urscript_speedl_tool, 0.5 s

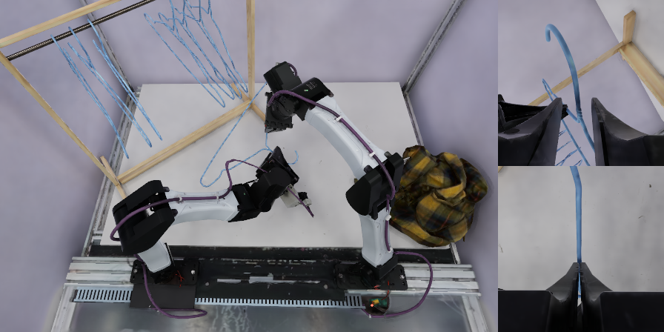R 34 732 543, -28 84 46, 95 30 3, 3. L 55 773 473, 39 38 84, -56 82 -11, 30. Camera 962, -3 87 49, 100 3 0

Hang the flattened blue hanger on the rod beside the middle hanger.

speedl(in_tool([0.002, 0.001, -0.002, 0.00, 0.00, 0.00]), a=5) # right
rq_move(255) # right
speedl(in_tool([0.005, 0.002, -0.001, 0.00, -0.01, -0.01]), a=5) # left
rq_move(255) # left
